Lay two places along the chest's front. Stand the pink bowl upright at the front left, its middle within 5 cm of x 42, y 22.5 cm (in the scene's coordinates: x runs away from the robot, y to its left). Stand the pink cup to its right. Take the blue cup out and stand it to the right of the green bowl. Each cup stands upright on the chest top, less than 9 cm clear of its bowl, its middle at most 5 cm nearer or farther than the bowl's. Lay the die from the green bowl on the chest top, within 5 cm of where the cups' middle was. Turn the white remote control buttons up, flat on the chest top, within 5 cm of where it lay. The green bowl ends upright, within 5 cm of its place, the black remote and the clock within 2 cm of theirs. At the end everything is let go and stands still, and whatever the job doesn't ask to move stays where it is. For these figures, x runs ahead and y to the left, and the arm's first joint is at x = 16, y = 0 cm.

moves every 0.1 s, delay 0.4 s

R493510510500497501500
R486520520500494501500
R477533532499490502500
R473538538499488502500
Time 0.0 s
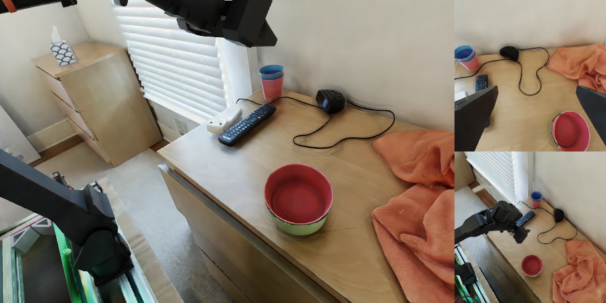C538 R509537360564564542555500416086

R470542542499488502494
R470541542499488502494
R471542541499489502495
R471543540499489502500
R472546539498490502500
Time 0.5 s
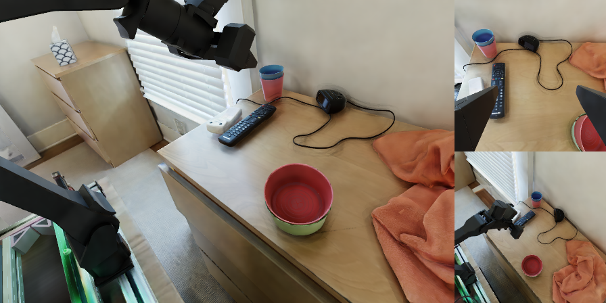C538 R499551373556566550566501425084

R474547537498491501500
R476550533499492501500
R478551531499493501500
R484541523499495501500
R489530516
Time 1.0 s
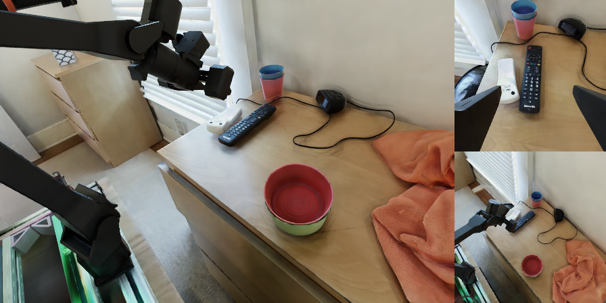C538 R482576395542569558580501440078

R495514507
R499504503
hold
hold
hold
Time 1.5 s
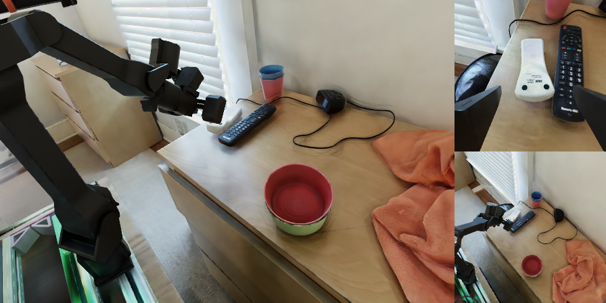C538 R474594406537571560584502446078

hold
R504509504501498499500
R508518509502497499500
R507523509502498499500
R505521508502498499500
R504518506
R503516504
R501509502500500500495
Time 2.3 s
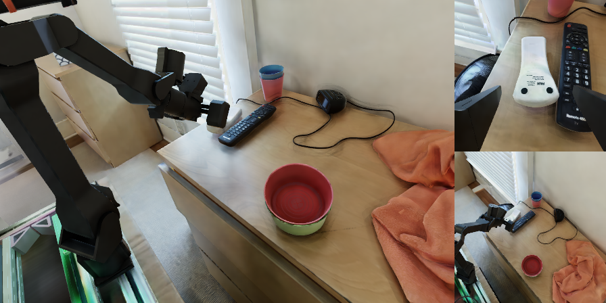C538 R477599408536569563586502448078

R500503500500500500495
R499500500500500500490
R499500500500500500490
R500500499500500500490
R499500499500500500490
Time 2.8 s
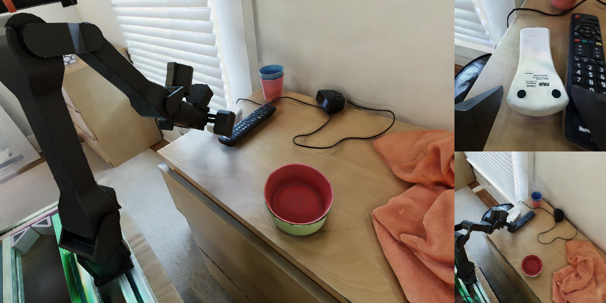C538 R478605410537568564586501449072

R500500500500500501495
R500500500500500500490
R500500500500500500490
R500500500500500500495
R500500500500500500490
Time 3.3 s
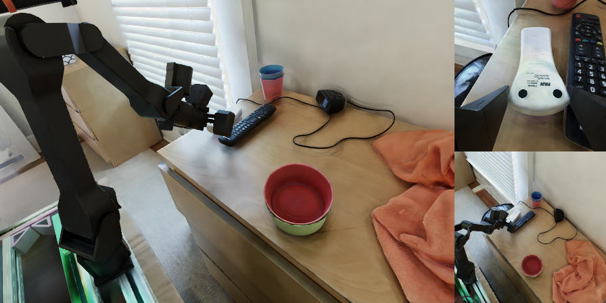C538 R478605410537568564586501449060

R500499501500500500495
R495498503500500500495
R490496507500500500495
R486500509500500501505
R487503509
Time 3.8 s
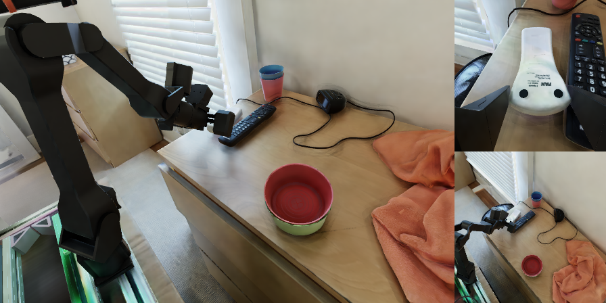C538 R478605410537568564586501449059

R493503505500500500514
R498500501500500500512
R500508500500500500507
R500517500
R500514499499500500490
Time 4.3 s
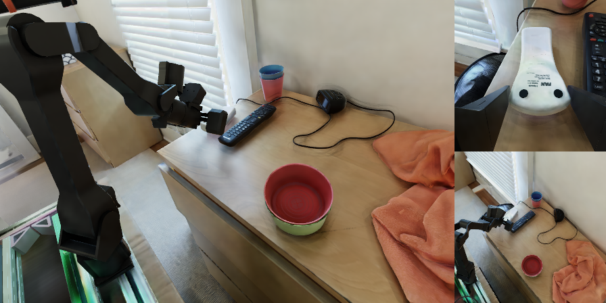C538 R473605413536568564586502449063

R500504499499500500495
R500500499500500500490
R500500500500500500495
R499501500500500500490
R500500501500500500490
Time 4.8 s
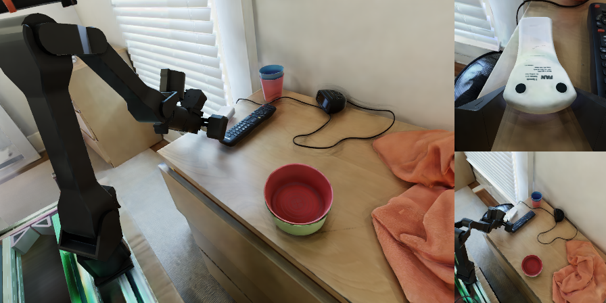C538 R473609413536568563586502449062

R500501500500500500495
R500500499500500500490
R500500499500500500495
R500500500500500500495
R500501500500500500495
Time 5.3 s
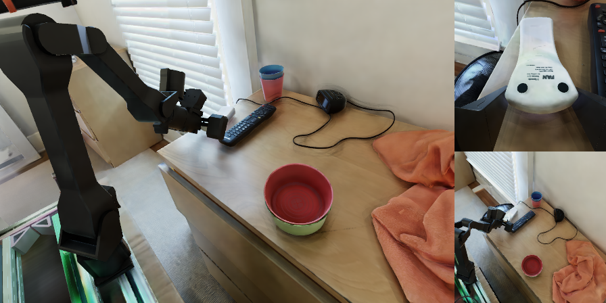C538 R473609413536568564586502449059

R500500500500500500505
R501485501498497495506
R503469503497494490500
R506458508493486481500
R508457509489481474500
R510464512485474465500
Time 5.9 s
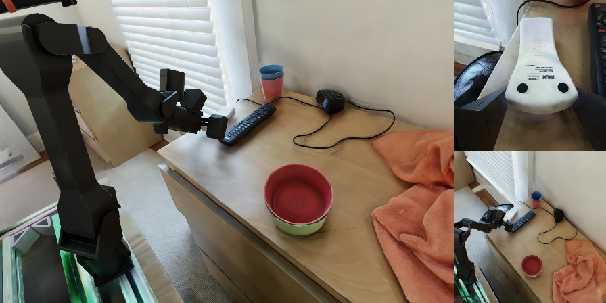C538 R473609413536568563586501450060

R512473513482471460500
R512479514479471457500
R512481515478472456500
R513485515478473457500
R513488516477473457500
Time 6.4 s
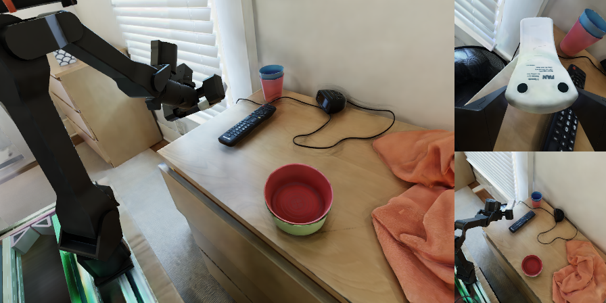C538 R477590419544561566586450489060

R514492516476474457500
R514494516476475456500
R513496516476476455500
R513498515475477455500
R509502510473478456500
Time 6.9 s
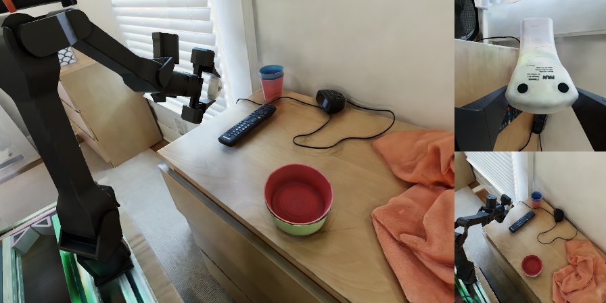C538 R482584426552551568530414541060

R505504506473479457500
R500507500474482461500
R497510496476485465500
R489513487482489479500
R483516479486493490500
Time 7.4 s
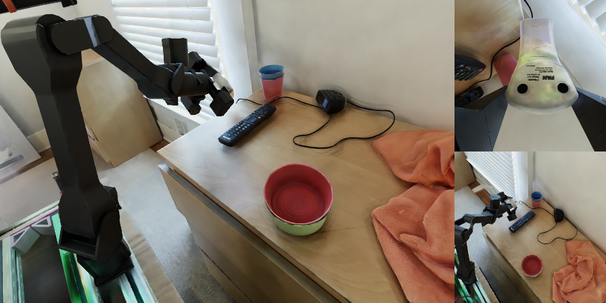C538 R487584432557539573447450568060

R479522474485497504500
R478528472480498511500
R480532474476499517500
R483533478475500519500
R488532484478500517500
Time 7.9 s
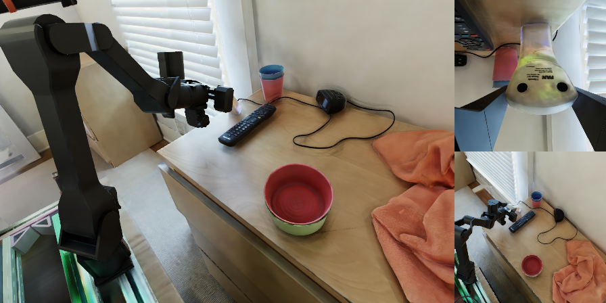C538 R481591425555542572421499561060

R489534486480500516500
R493527491486500511500
R496519494490500507500
R499509498495500503514
R499503500498500501510
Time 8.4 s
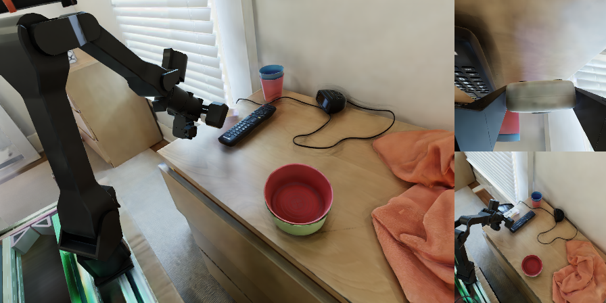C538 R474606415539577550421501561060

R499500500500500500506
hold
hold
hold
hold
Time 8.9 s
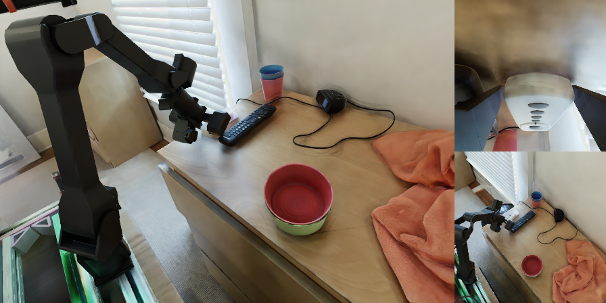C538 R472612413532586539420501560071

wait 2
R499485499
R498470497
R503459488503512506500
R508457479505525511500
R514463470507538517495
R517469467508545520495
R519475466509549520492
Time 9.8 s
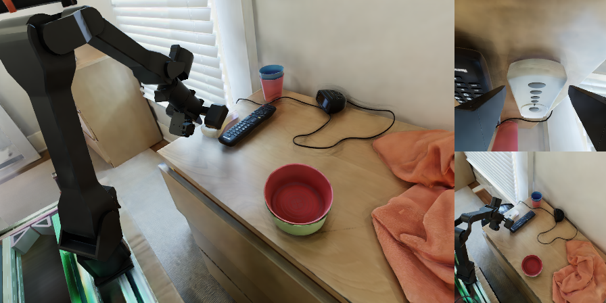C538 R472604412532586539422500562068

R518478466509550519500
R517484466509550517495
R517486467509550516495
R517489467509551515495
R518493468508551515500
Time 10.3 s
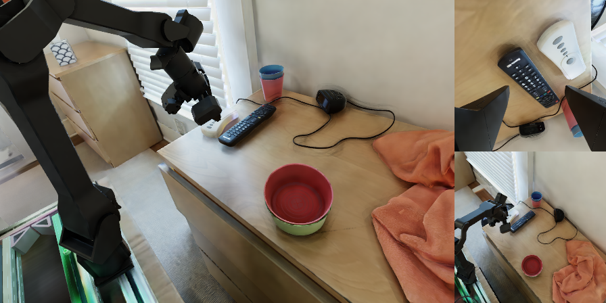C538 R481587396530592526494474596061

R518496468508552514493
R516497468508551513495
R516498469508552512494
R516498470507552511500
R517498470507552511493
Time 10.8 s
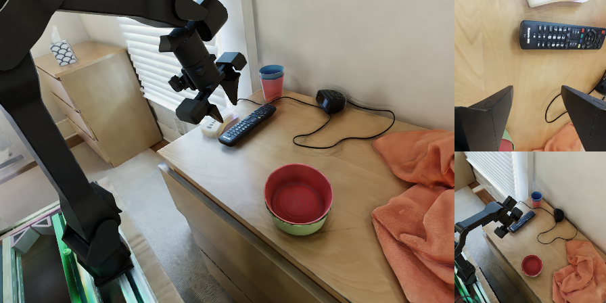C538 R491581381525595516570471565050

R517499469506552510500
R517499468506553509493
R517500467505553509500
R519503465505552509495
R520506463504551508500
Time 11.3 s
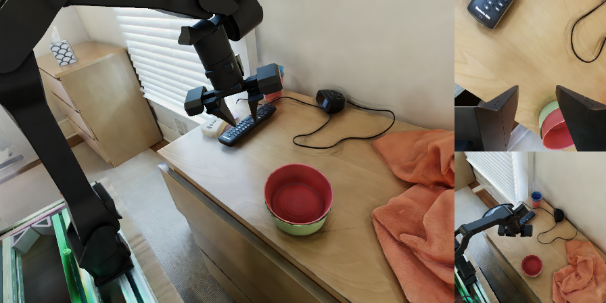C538 R500580365517598508597485480038

R517507469503541505500
R514506475502530503500
R507504488501514502500
R502501496501505501500
hold
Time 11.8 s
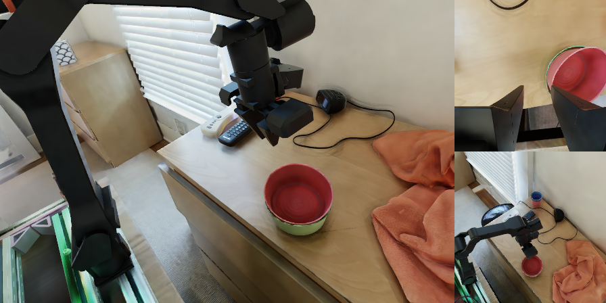C538 R511582345508600503538500408029

hold
hold
hold
R500513499500498500500
R501525499500496500500
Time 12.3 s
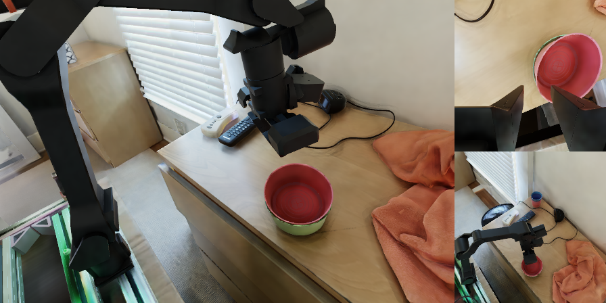C538 R512583343507600503527501404029

R501528499500497500500
R502524500501498500500
R501520501
R501519501
R501511501500500500470
R501504500499500500470
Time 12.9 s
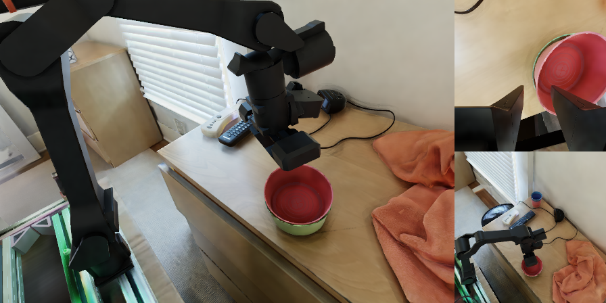C538 R513591342507600504531501405029

R501499500500500500484
R500500500
R499485500
R500468500
R501462501
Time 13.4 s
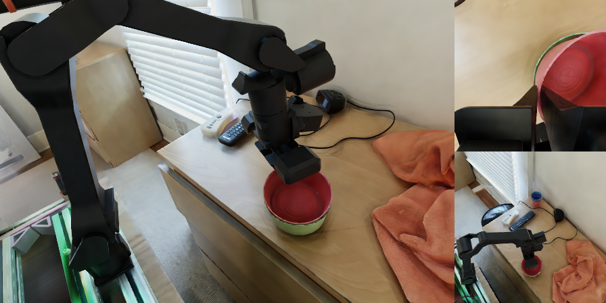C538 R513597343507600505531502405001

R499466500
R500481500
R500493501
hold
hold
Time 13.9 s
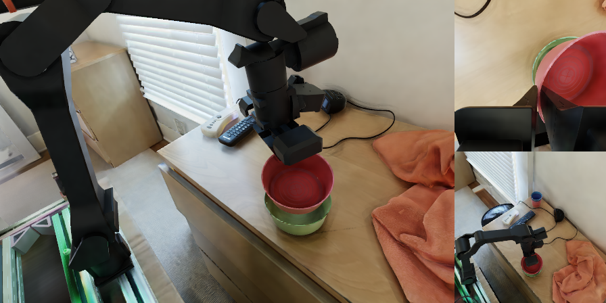C538 R513586342507600505531502405001

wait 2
R487499510498495500498
R474497519497489500498
R458497531495482500498
R450498537494477500498
R447501541494474499498
R447504540494473498498
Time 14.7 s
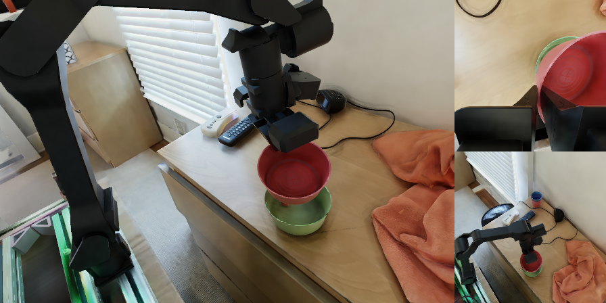C538 R510583345507600504535501406001

R447506540494471497498
R446507540494470497498
R447507541495471497498
R447508540495471496498
R449511539496473495498
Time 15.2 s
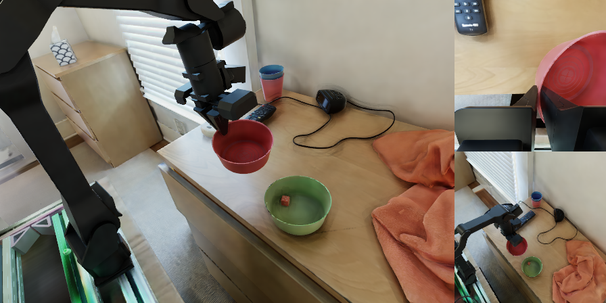C538 R484583364509600497571492430001

R450513538497475495498
R459522532498481496498
R468529526498485497498
R477534518498490498498
R481533515499492499498
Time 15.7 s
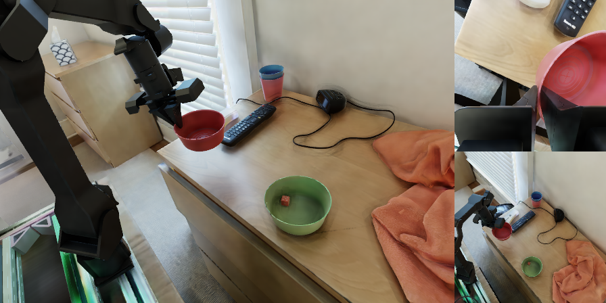C538 R457587384518598496595482473001

R490527508500496500498
R496520503
R500509501500500499520
R500503500500500499520
R500500499500500500517
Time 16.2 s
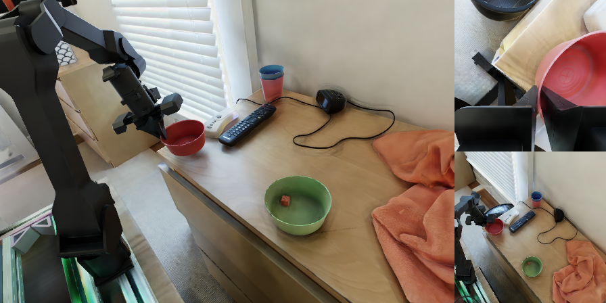C538 R443603395522597498597478495001

hold
hold
hold
hold
R497487501
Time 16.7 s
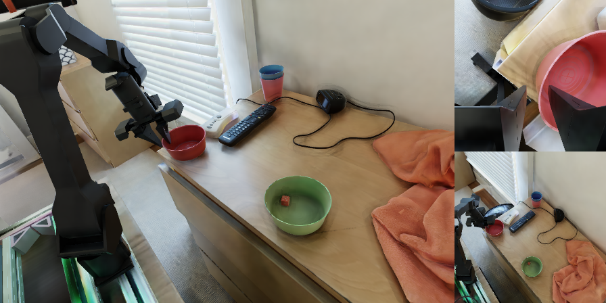C538 R443605395523597498597477495022

R494474501
R504465507505504501507
R515465512509507502507
R534471521515511503520
R546478526519513503515
R553483528521514502521
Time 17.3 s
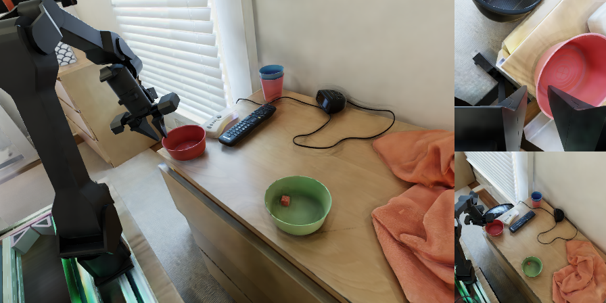C538 R442599395522597498597478494023

R552482529521512500512
R552485529520510499518
R554488529519510498508
R554492529517509497512
R555495530516508497506
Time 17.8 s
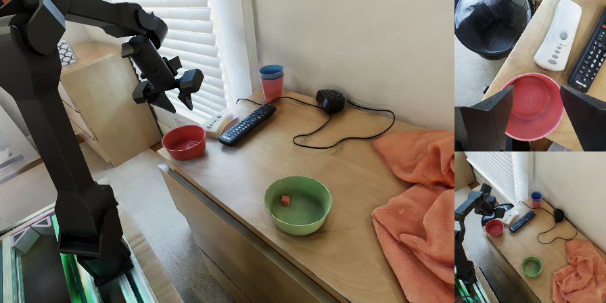C538 R461587407520596522594487469055

R554498529515506496510
R555499529514506496506
R553500528513505495508
R552500528513505495500
R540500521510503496505
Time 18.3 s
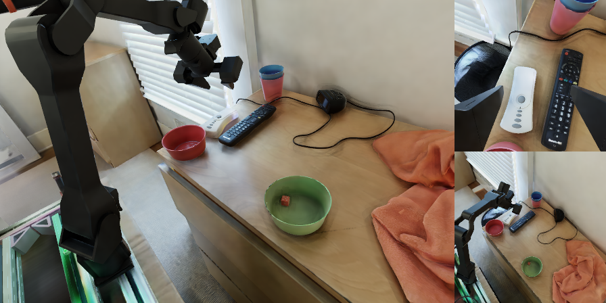C538 R488583422528584546588496452074

R529499515507502497500
R514500508504501499500
R505500503
hold
hold
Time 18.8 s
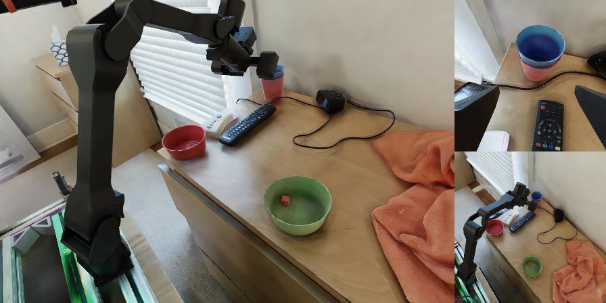C538 R512584435538571560583501445083

hold
R508508510
R515515520
R518518524499500499500
R517518523
R514515519
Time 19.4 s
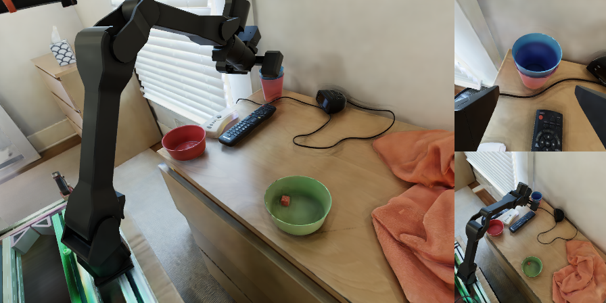C538 R514584437539569561583502445083

R512514515
R511512513
R509512513
R506506507500500500495
R502501502500500500495
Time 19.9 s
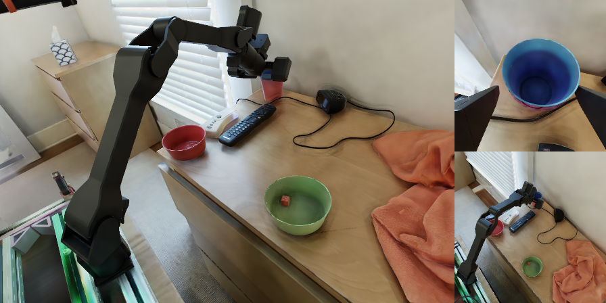C538 R522594448539570560583501445083

R500498501501500500495
R500499501500501500490
R500499500500500500490
R500500500500500500490
R500500500500500500490
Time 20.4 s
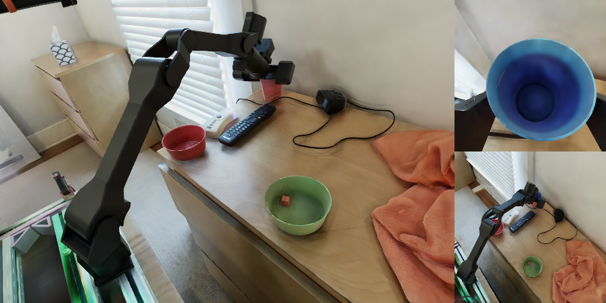C538 R524597451538570560583501445075

R500500500500500500495
R500499500500500500495
R499499501500500500495
R501500500500500500505
hold
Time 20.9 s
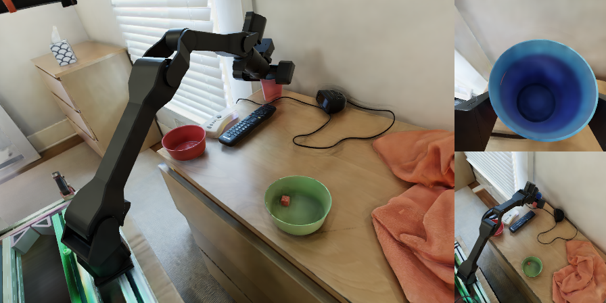C538 R524597451539570560583501445071

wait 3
R497486497
R496473494
R490466485
R486467477
R477484463
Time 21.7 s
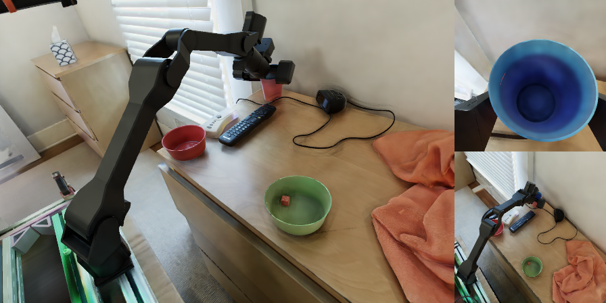C538 R524597451538571560583501445072

R471498452500501500500
R468505447
R467504447499501500500
R467503447
R467504446499501500500
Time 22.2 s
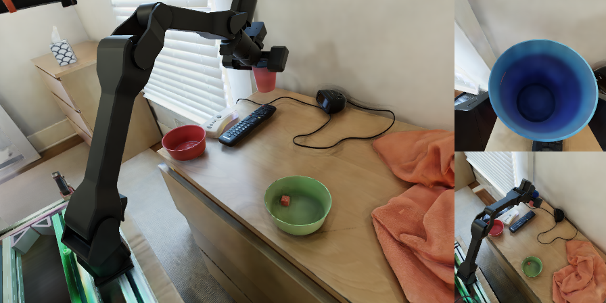C538 R517584439539570560583501445072

R468503446500502501500
R468502447
R468502447500501500500
R467502447499501500500
R468504448499502500500
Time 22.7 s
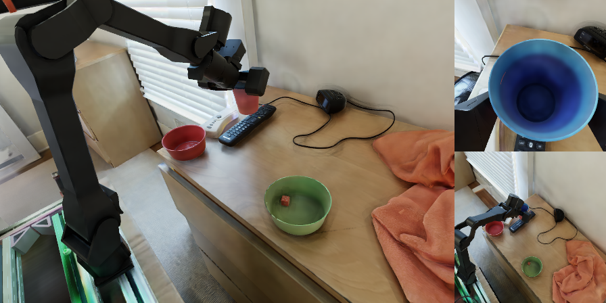C538 R501584412539570559582501443072

R469506449
R474517457500502500500
R478526466
R485527476
R489524482499501500500
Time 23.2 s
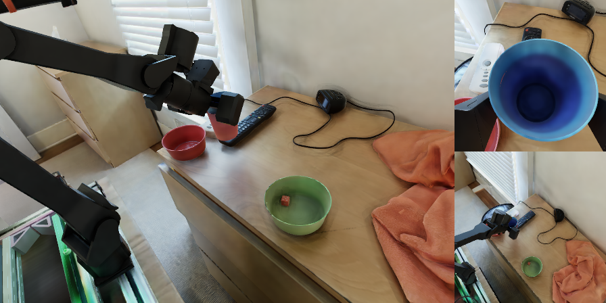C538 R486584385541570558581501441072

R494520490
R497516496
R500508499500500500514
R500502500501500500514
R499502499500500500509
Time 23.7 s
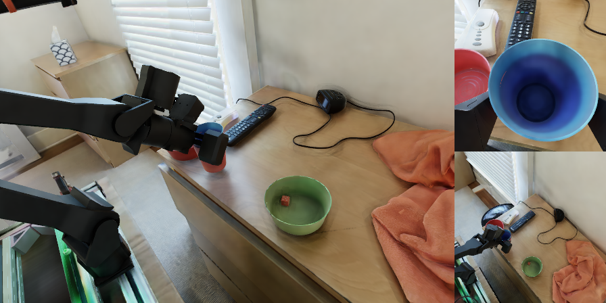C538 R477596370542571557580501440072

R499502499
hold
hold
hold
hold
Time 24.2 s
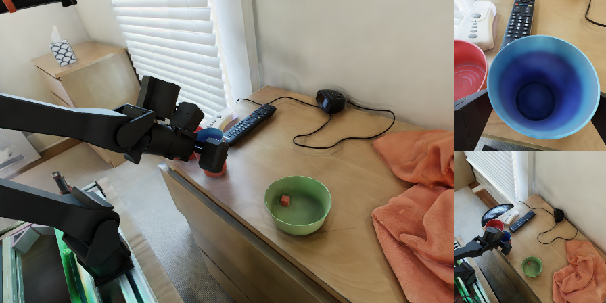C538 R477598370543570557580501439085

R502490500
R503481501
R503477502
R502480501
R501488500500500500495
R500495500500500500495
R500500500500500500490
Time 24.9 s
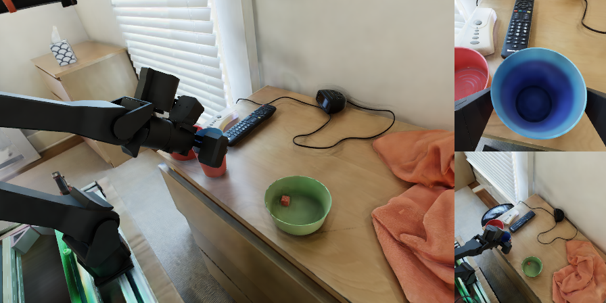C538 R478593370543570557579501439085

R500499501500500500490
R500499501500500500495
R500499500500500500490
R500500500500500500495
R500500500500500500495
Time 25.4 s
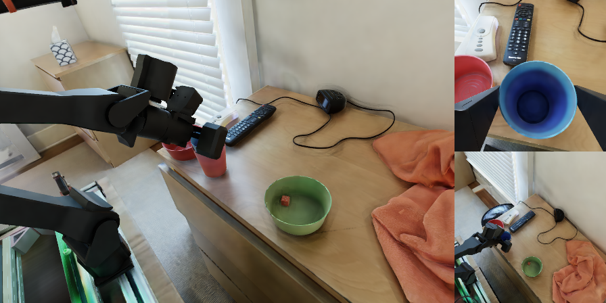C538 R478589370543570557579501439076

R500500500500500500495
R500500500500500500505
R500485500
R500470500
R500454500
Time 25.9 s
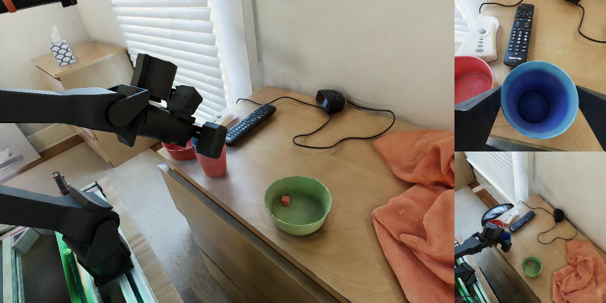C538 R478589371543570557579501439074

R500447500
R507456491500504500500
R514471483500508500500
R527491467500516500500
R536502457500521500500
R541509450500525500500
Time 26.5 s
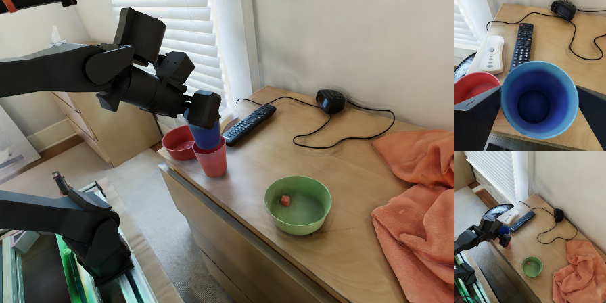C538 R479571370543570557579501439074

R540508451500525500500
R541508450500524500500
R541507450500523500500
R540508450500521500500
R540508451500520500500
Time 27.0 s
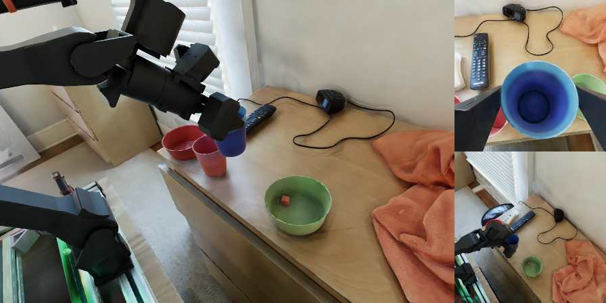C538 R495568352559570540555501417074

R541507449500520500500
R541506450500518500500
R539509452500516500500
R538512453500515499500
R528526467500510499500
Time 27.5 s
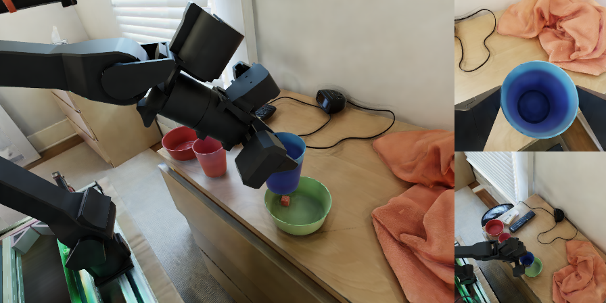C538 R517573325570570513517501401074

R518539477500506500500
R509540489
R505533492500502500500
R502523497
R500518499
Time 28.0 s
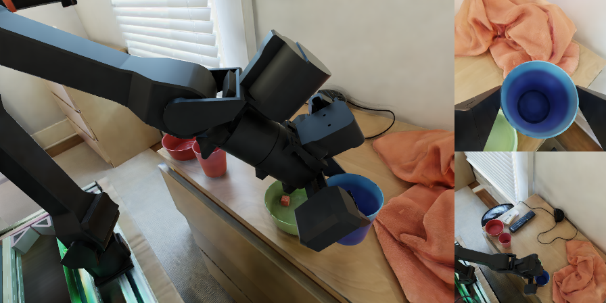C538 R533581306572570498496501400074

R500509500500500501514
R500503499500500501512
R500500500500500500508
hold
hold
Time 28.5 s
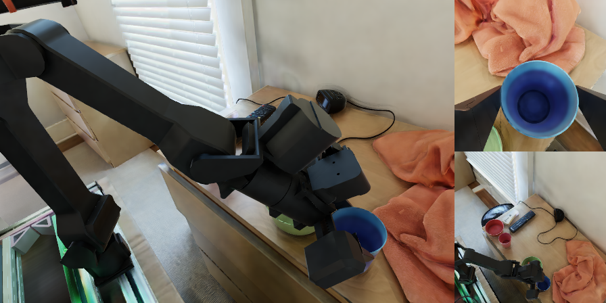C538 R535594304571570496494501400075

hold
hold
R497487500
R493473501
R487473513508503507485
